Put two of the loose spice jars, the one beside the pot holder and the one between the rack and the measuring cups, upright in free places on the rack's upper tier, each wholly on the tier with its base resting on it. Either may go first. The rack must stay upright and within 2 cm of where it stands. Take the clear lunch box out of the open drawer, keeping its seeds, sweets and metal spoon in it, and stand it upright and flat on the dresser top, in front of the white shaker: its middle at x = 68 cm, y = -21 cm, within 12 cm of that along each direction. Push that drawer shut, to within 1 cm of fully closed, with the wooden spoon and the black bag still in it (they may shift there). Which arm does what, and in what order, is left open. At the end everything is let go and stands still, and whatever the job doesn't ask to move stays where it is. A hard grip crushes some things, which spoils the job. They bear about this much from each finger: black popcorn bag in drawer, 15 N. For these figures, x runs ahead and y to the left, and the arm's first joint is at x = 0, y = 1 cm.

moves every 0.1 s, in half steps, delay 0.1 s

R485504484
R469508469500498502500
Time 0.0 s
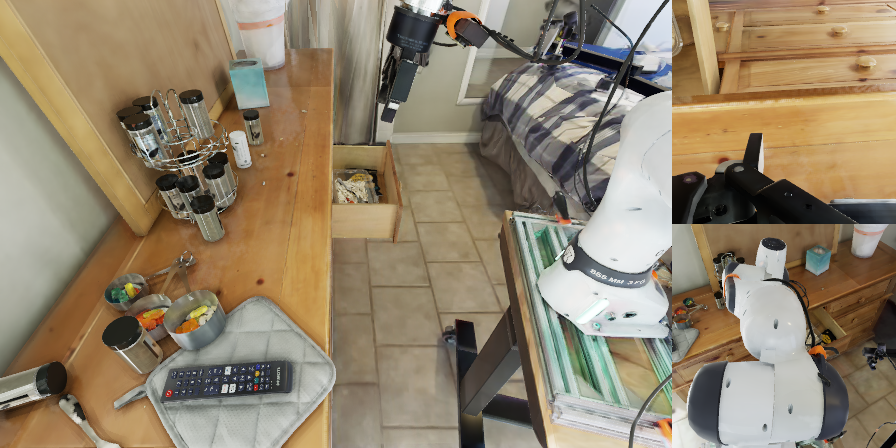C543 R520568399475597493498492400088e642480353

R435518435501496506500
R406526408502494510500
R382536383500494512500
R370542369500494512500
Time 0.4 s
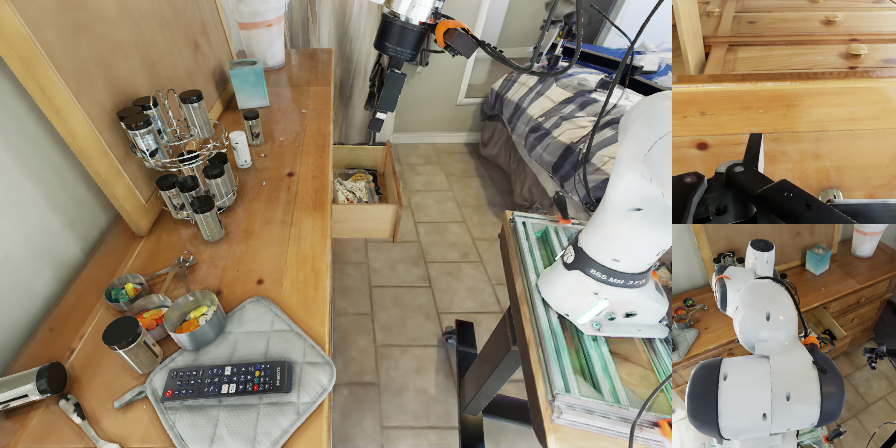C543 R512569391472596493502494400088e639479353

R363546364500494512500
R359544365500492512500
R353540368500492512500
R350538370500494512500
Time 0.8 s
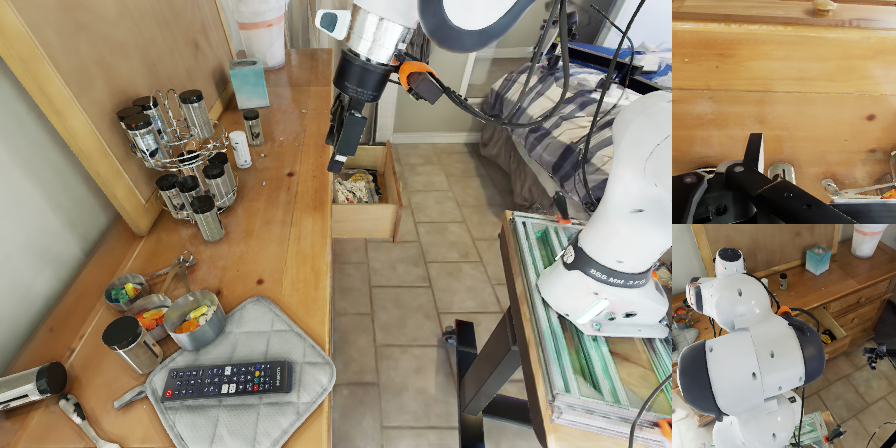C543 R491577367466594493509495400088e624478353

R348540370500494510500
R345540369500494510500
R343542367500494512500
R341542367500492512500
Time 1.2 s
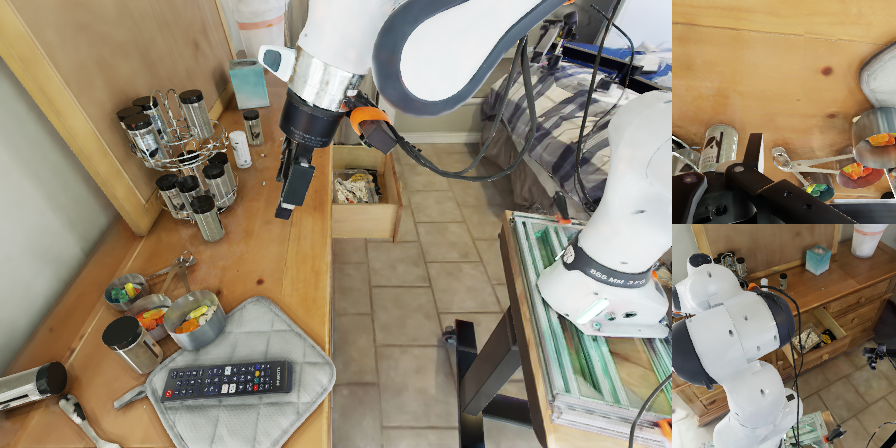C543 R471582346460591491513496401088e605480351

R342542371502492512500
R342542373502492512500
R352538384504494512500
R361536393504494512500
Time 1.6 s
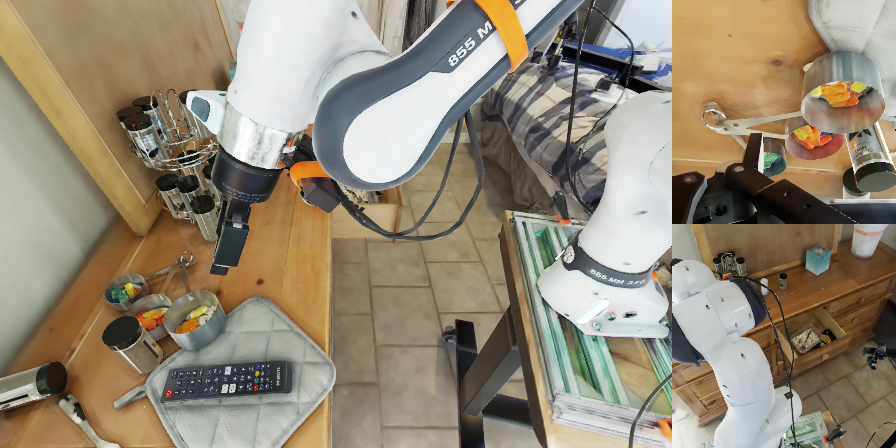C543 R451588326456589489519498402088e587486347

R381530412504496510500
R395524426502496510500
R417516449501498508500
R434512466503500508500
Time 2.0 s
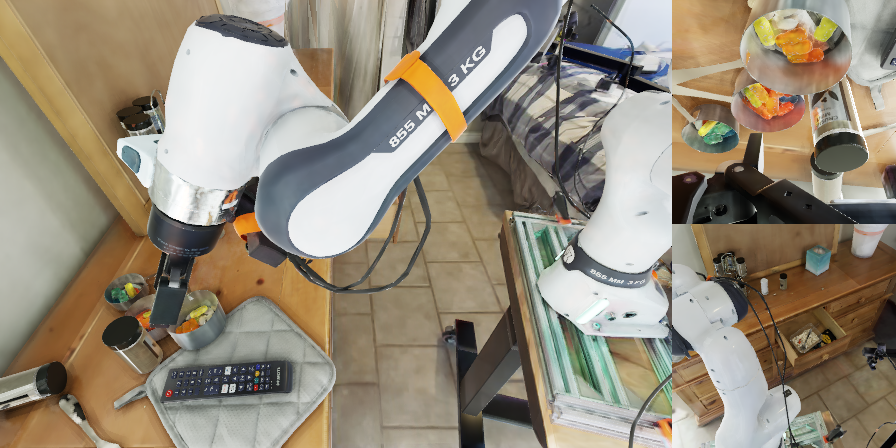C543 R437592312453587488522498402088e575493342

R455506483
R470502493
R480498499
R486496504
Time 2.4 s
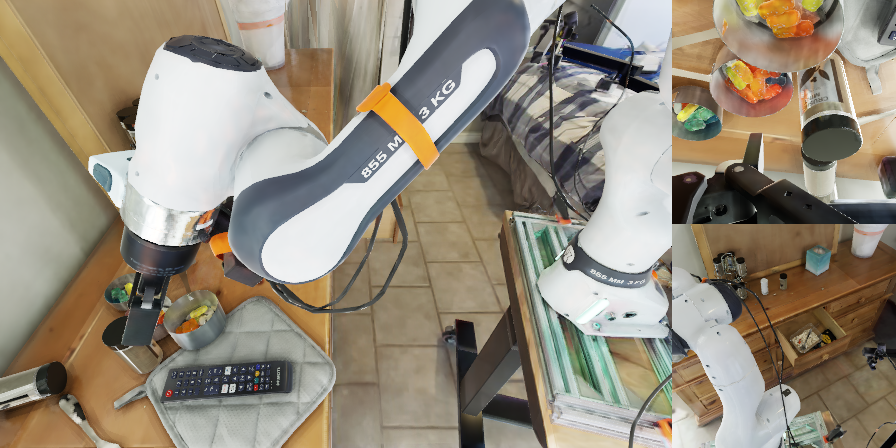C543 R433593310452587488522499403088e571497340

R489498506
R491498506
R492500503
R496502499
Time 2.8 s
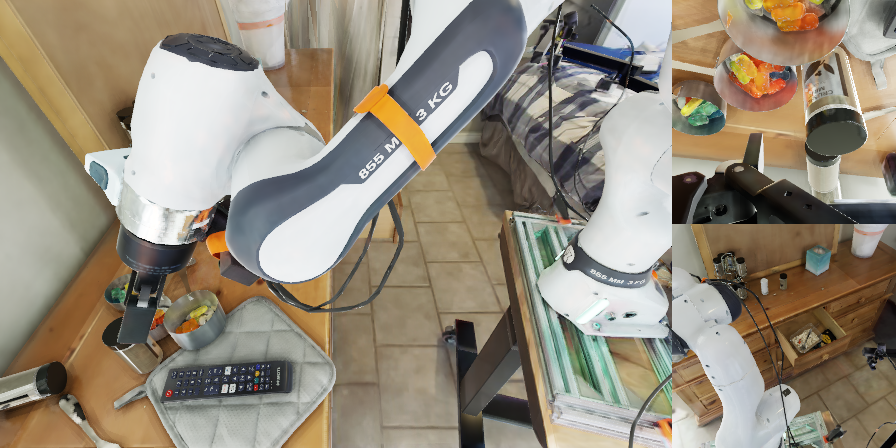C543 R432593310451587489522500402088e570497340

R498502498
hold
hold
hold
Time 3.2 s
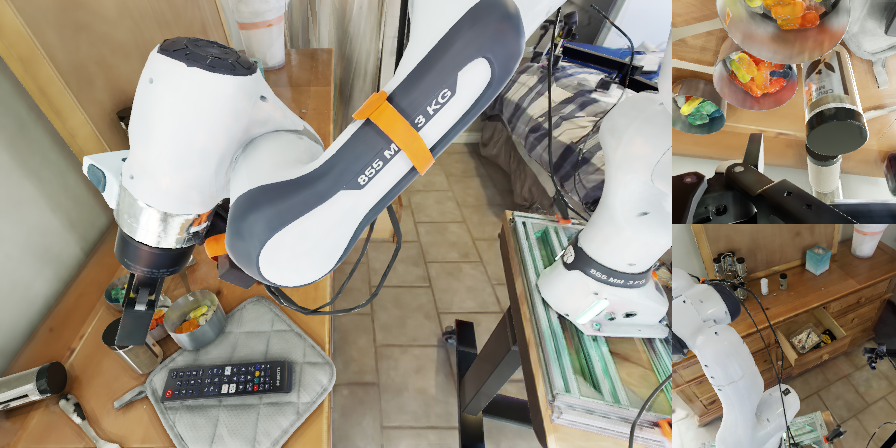C543 R431593310451586490521501402088e569498339

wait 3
R493512497
R487526492
R473546486
R465562481
R460566480
R458564480
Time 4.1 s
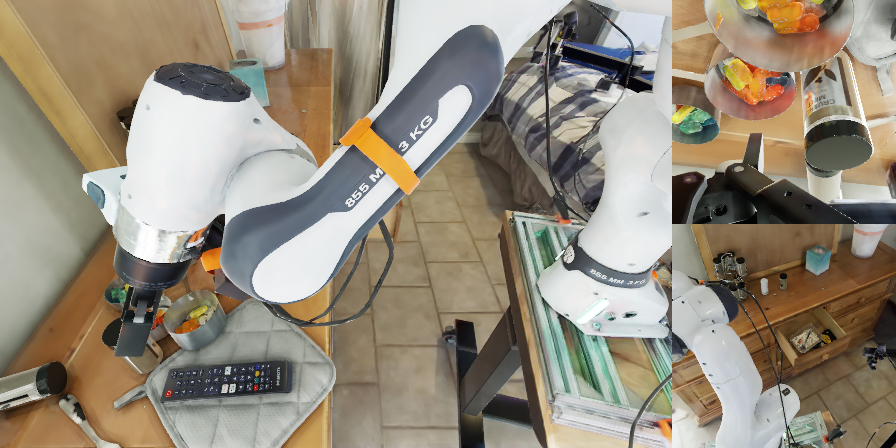C543 R429599309451587490522501402088e566501339

R463550486
R468536489
R477518494
R485506496
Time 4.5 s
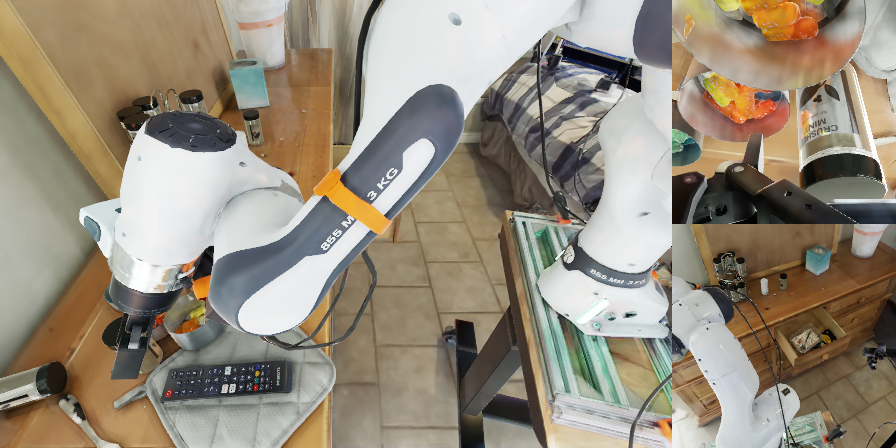C543 R425607306451587490522501402088e561507337

R492500499
R496498501
hold
hold
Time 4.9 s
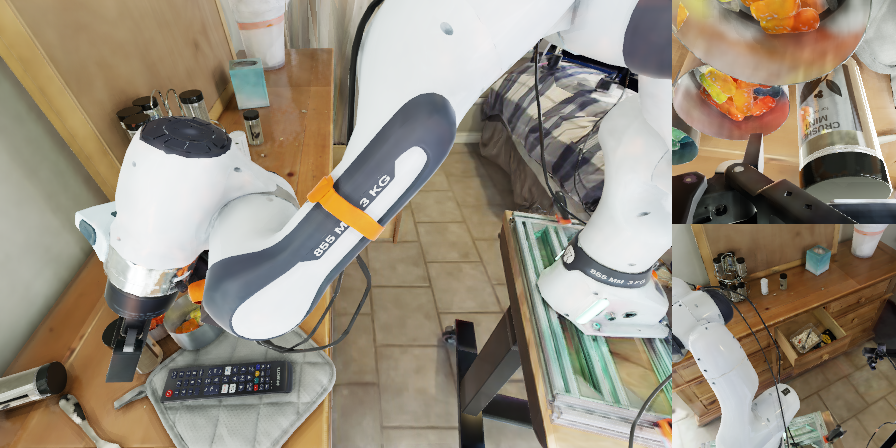C543 R424607306451586490522501402088e560508337

hold
hold
R500502500500500498460
R500500500500500498460
R500500500500500498460
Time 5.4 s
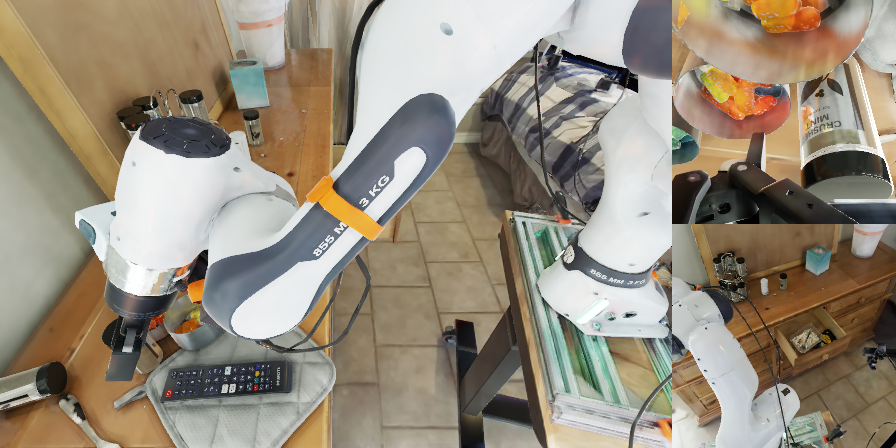C543 R423607306451586490522501402076e560509337

R502500500500500498460
R502500500500500498460
R502500500500500498460
R502500500500500498460
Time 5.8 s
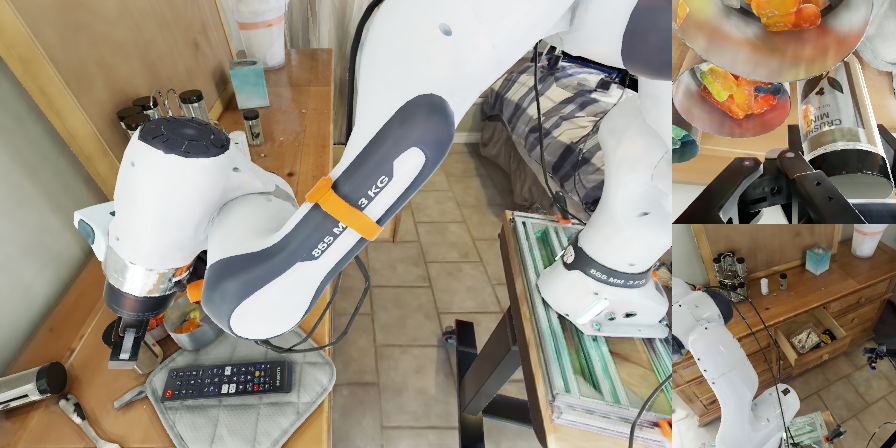C543 R423607306451586490522501402044e560509337

R502500500500500498460
R502478500500500500460
R500456498500500500460
R500410500
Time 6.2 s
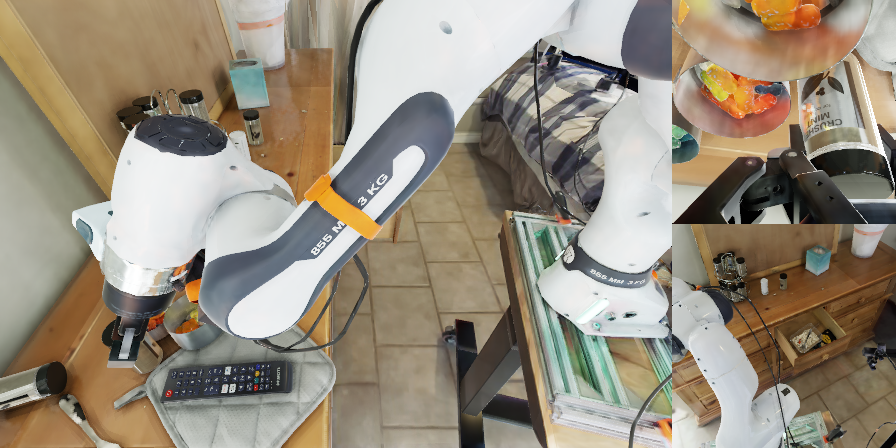C543 R423607306451587490522501402044e560508337

R502368502
R512348526
R523346553500504500490
R534374600500510498490
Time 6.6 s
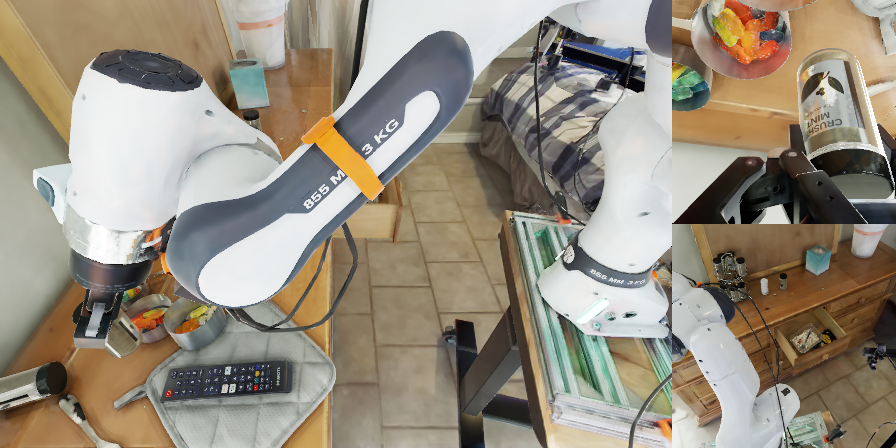C543 R421588308450586490521501402044e564503339

R544402637500514498490
R554428659498516498490
R561442666498514498490
R567444664498514498490
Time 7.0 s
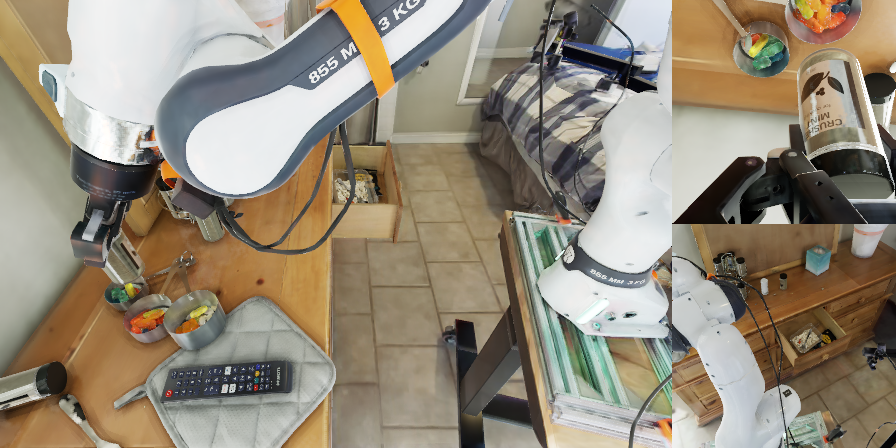C543 R423574330450586496511501401044e571496344

R570442659498512498490
R569442653498514498490
R569442651496514499490
R567446651496512499490
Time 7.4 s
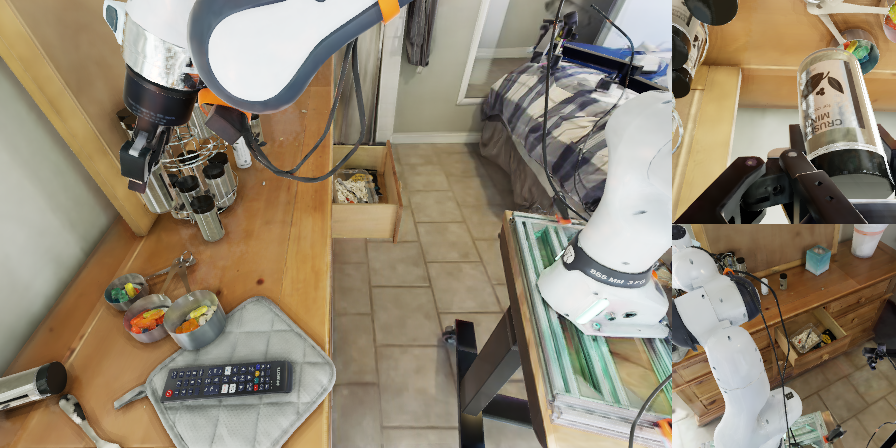C543 R428566354450586501501502400044e577491350

R565448652496512501490
R563454652496510501490
R561460650498510500490
R550472636498510500490
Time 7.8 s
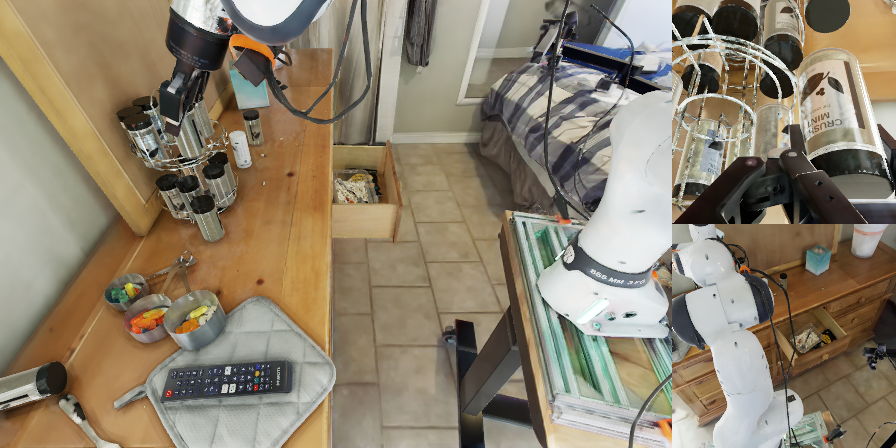C543 R436558383451587506491502400044e583488356

R540480623496510501490
R510492589496506503490
R480498566
R461502533
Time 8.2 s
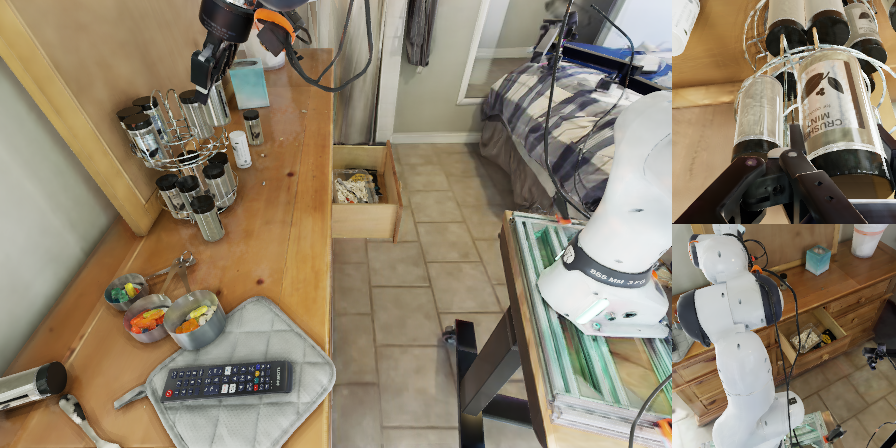C543 R440556401451587509483501401044e584488359

R449508512
R458508501
R469504499
R481498497
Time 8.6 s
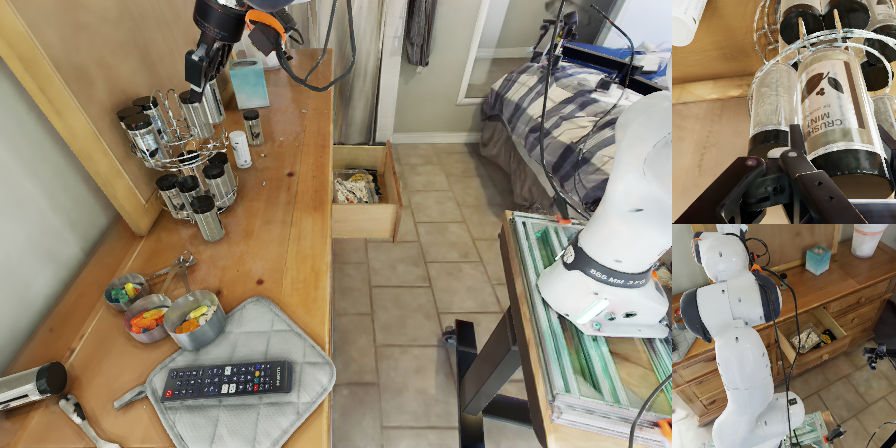C543 R436558403451587510483501401044e580490360

R489494496498494502490
R493492495498494502490
R493494495
R495496495
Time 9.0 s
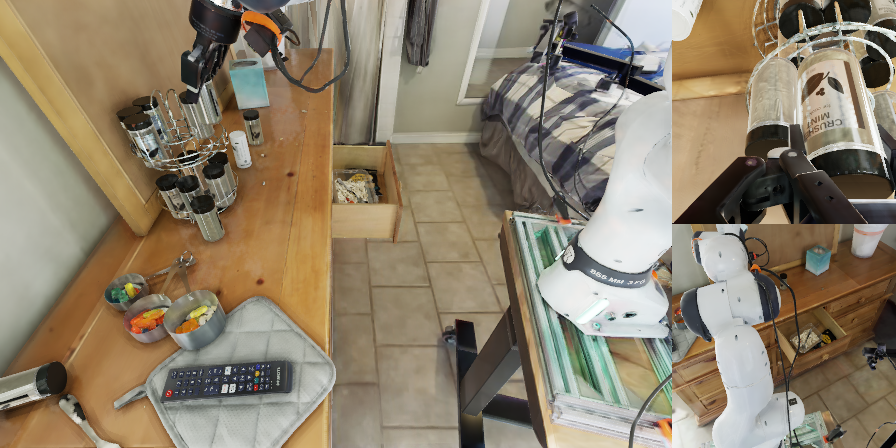C543 R434557403451587509484501401044e579491361

R498498498
R498502498
hold
hold
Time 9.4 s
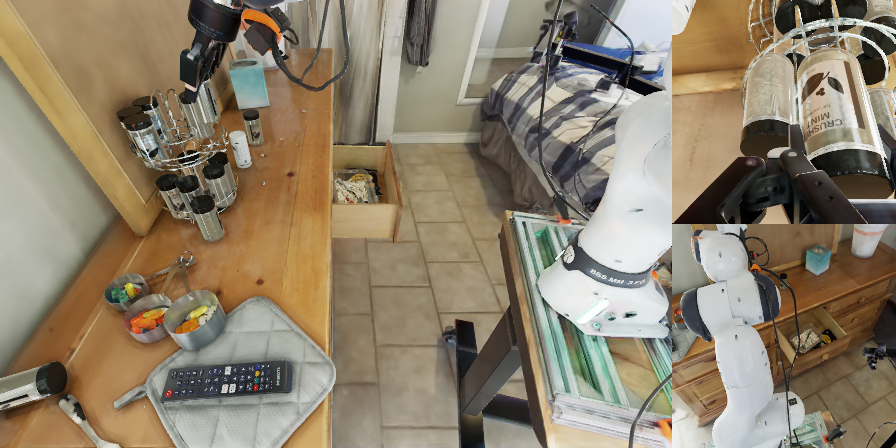C543 R434557403450586508486501401044e579491361

hold
hold
hold
hold
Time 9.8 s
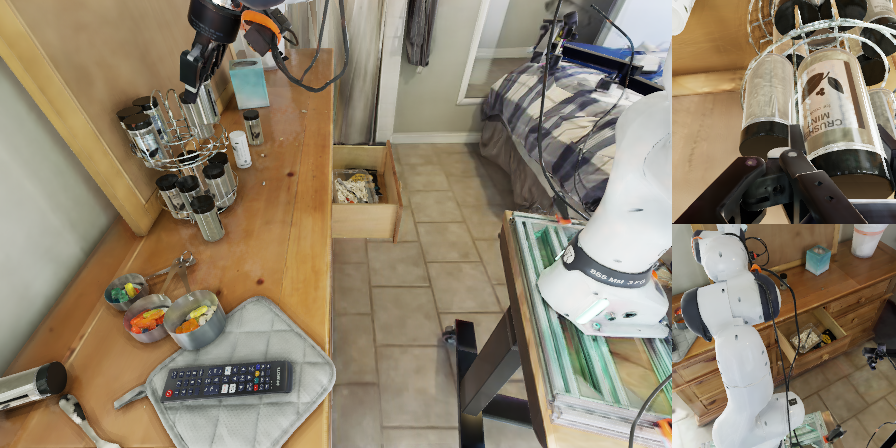C543 R434557403451587508486501401044e579491361

R496512499
R491526497
R489532496
R488534498
R490524500
R492512501
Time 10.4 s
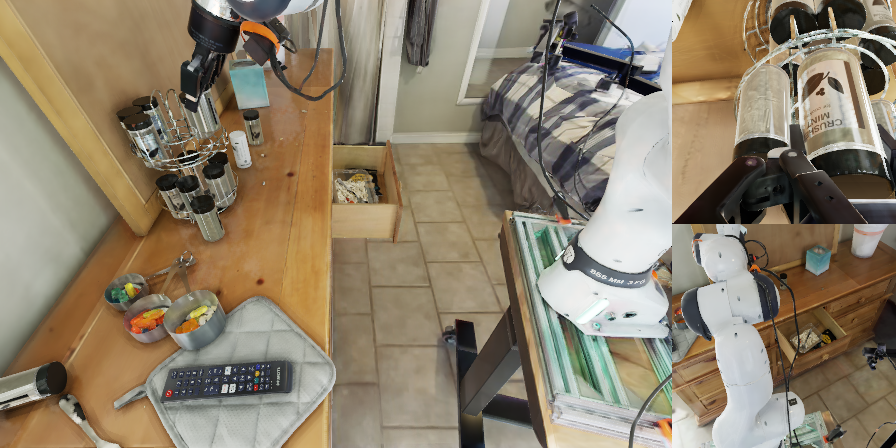C543 R433562402452587507486500401044e577492361

R494502501
R496496501
R496496501
hold
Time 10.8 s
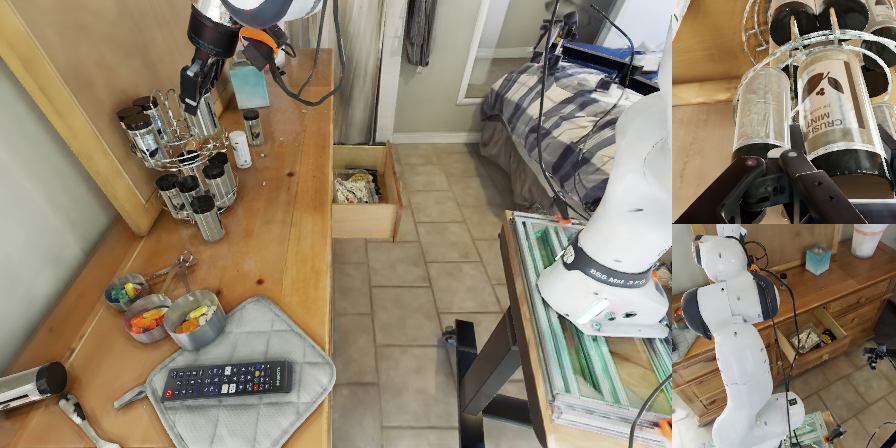C543 R432563402451587507486501401044e576492361

hold
hold
R504504499
R504504499
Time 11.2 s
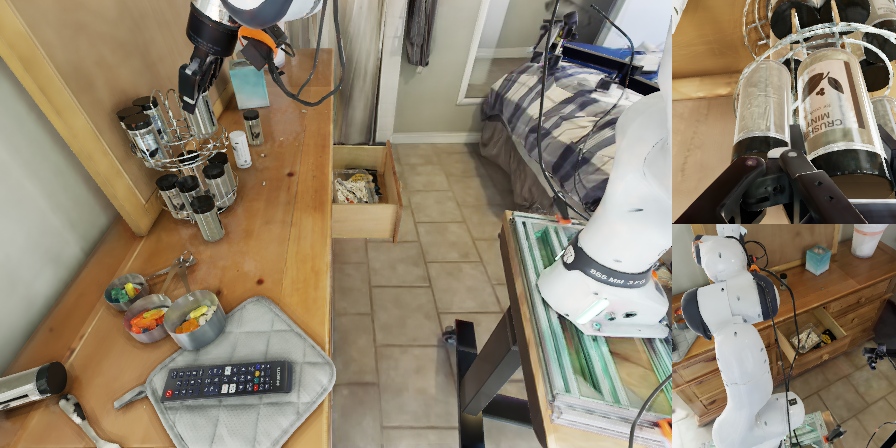C543 R432562402450586508486501401044e576492361

R504504499
hold
hold
hold
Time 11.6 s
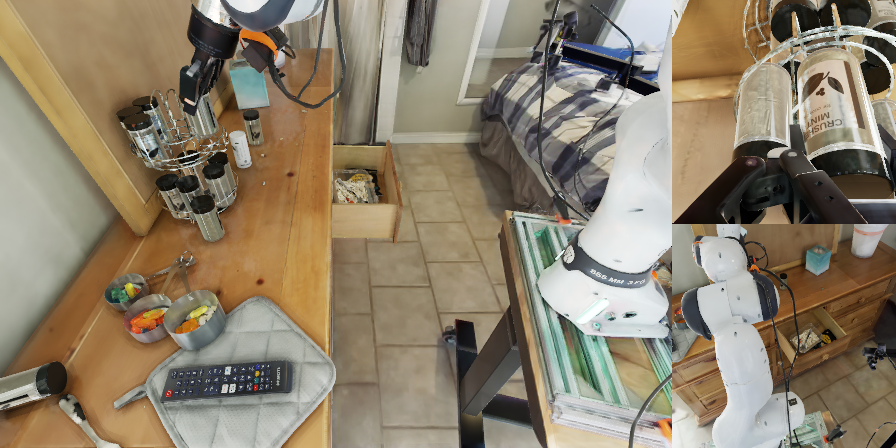C543 R432563402450586508486501401044e576492361

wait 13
R500506498
R498512498
R498516498
R496518499
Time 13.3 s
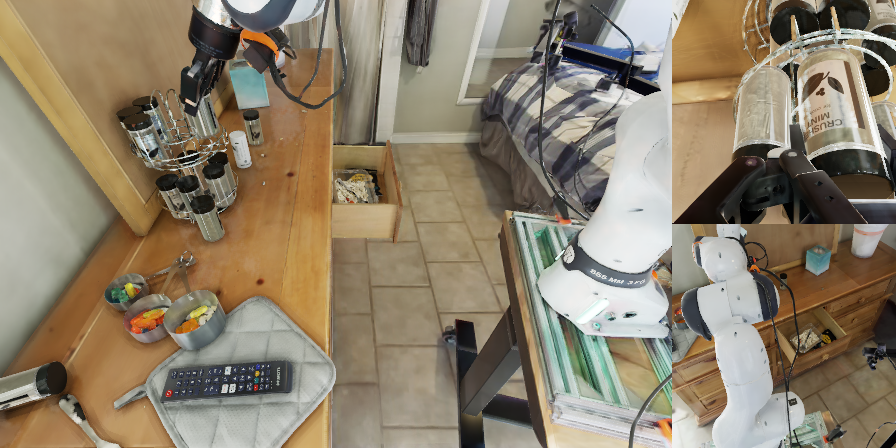C543 R432564402451587508486501401044e577492361

R496520501
R494516501
R494518501
R494522501
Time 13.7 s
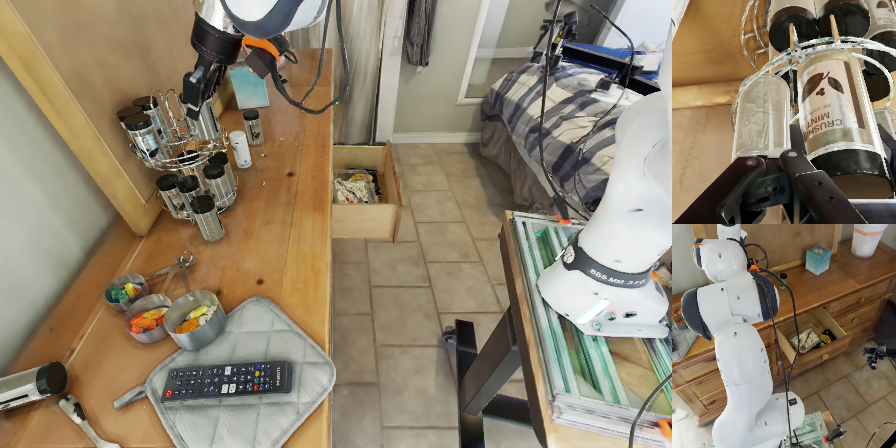C543 R433565402450587508485500401044e577492361

R494526501
R492522503
R492524503
R492526503
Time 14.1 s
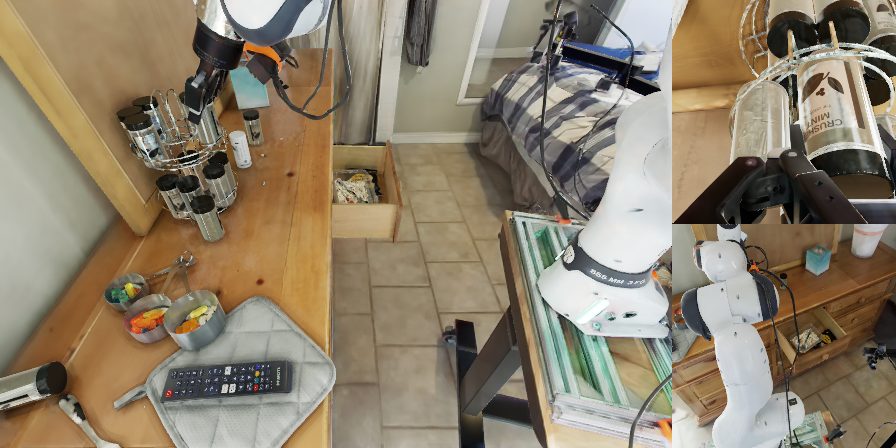C543 R433567402450586508485500401044e576492361

R492530503
R500500500
R500500500
hold
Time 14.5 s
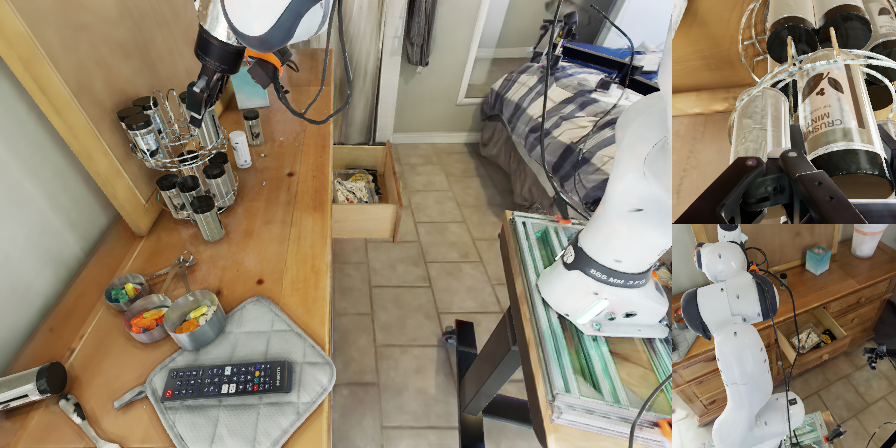C543 R433568402450586508485500401044e576492361

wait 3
R496502501
R492504499
R492508499
R492512499
R492516501
R492520501
R492520503
R492518503
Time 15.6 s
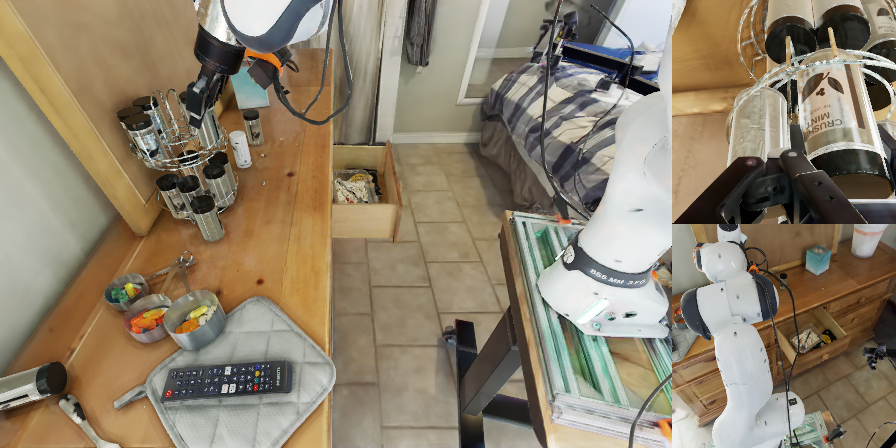C543 R433569401450586508486500401044e576492361

R492516503
R492512503
R492512503
R492510503
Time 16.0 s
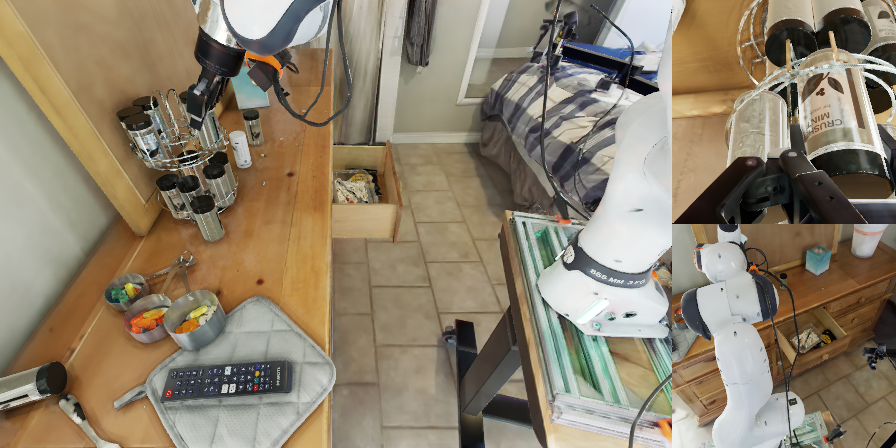C543 R433570401451587508486501401044e576493361

R492506503
R492500503
R500500500
hold
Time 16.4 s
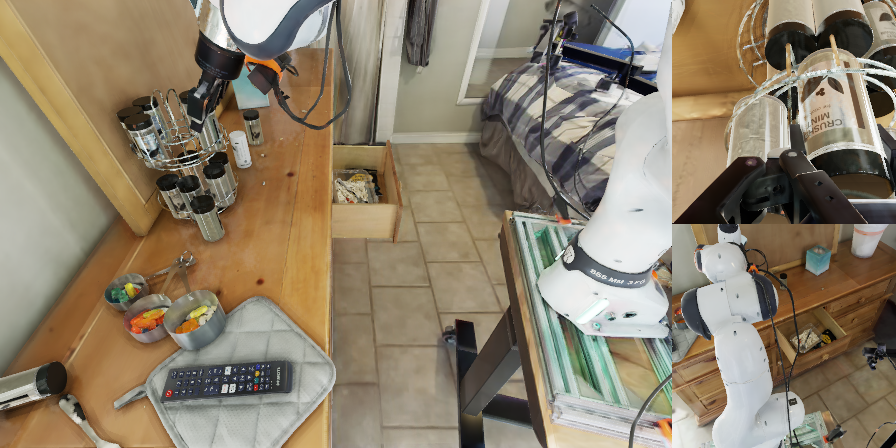C543 R433571401451587508486501401044e575493361

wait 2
R500500500500500500514
R500500500500500500511
R500500500500500500511
R500500500500500500505
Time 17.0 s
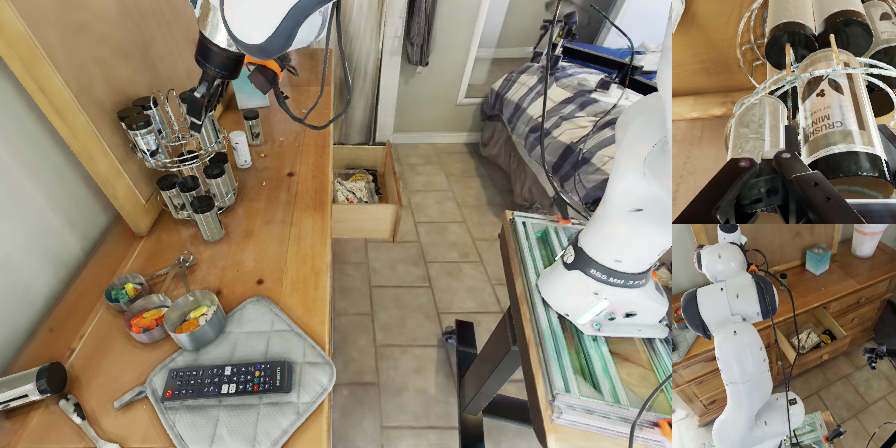C543 R433571401451587508486501401055e575493361

R512482498
R522464498
R539434494
R557410491
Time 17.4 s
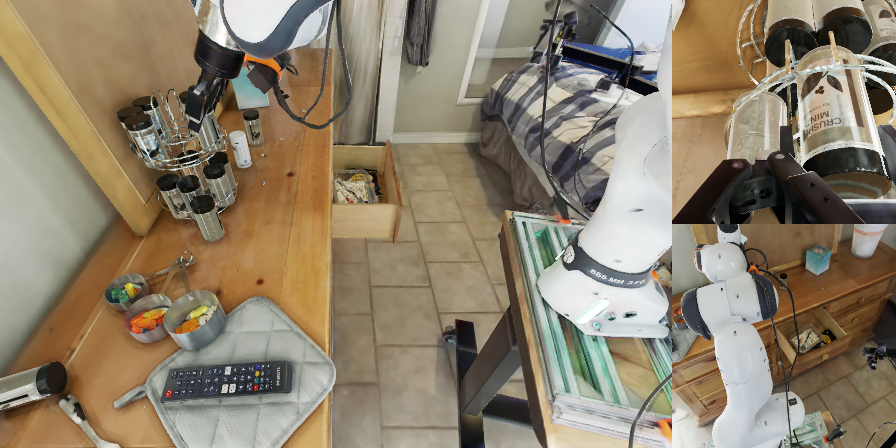C543 R433568401449586508486501401055e577492360

R568416483499504496500
R573432476499506494500
R566466469498526490500
R557494465496542486500
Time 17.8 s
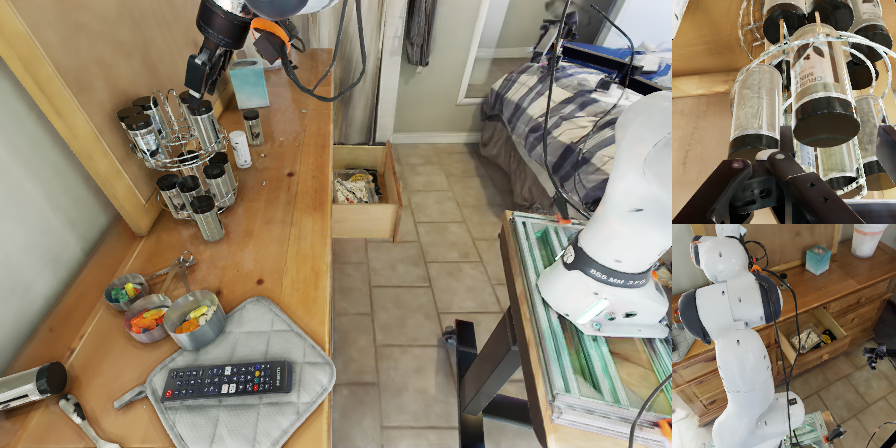C543 R437557399448585508485500401055e583488359

R546524456495558485500
R537542452495568485500
R526558449496576486500
R514568451496578486500
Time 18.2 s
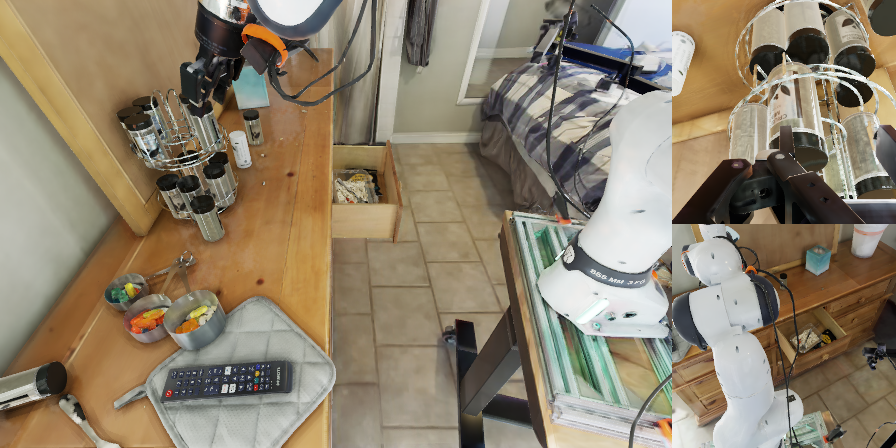C543 R442562390458589519456498410055e585487355

R497588446501576492500
R480604440508572497500
R466606441512564502500
R458604442515556504500
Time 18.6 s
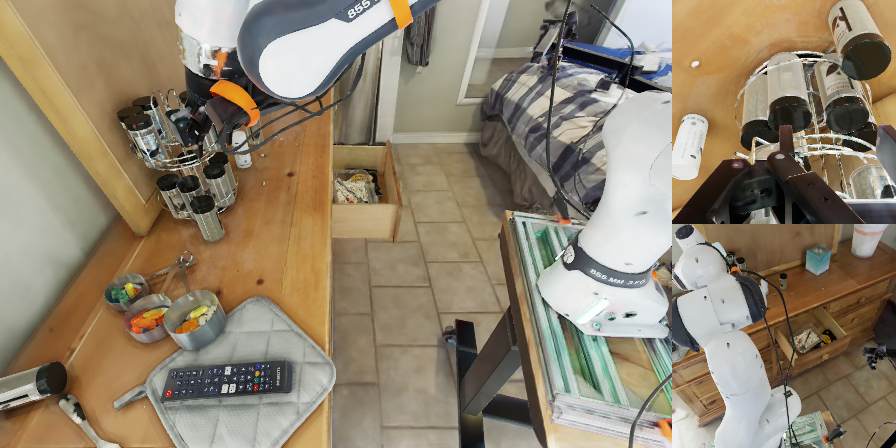C543 R443575379468590528432498427055e580490350

R459584456515548506500
R461566470515542506500
R466540487515532504500
R471522499515526504500
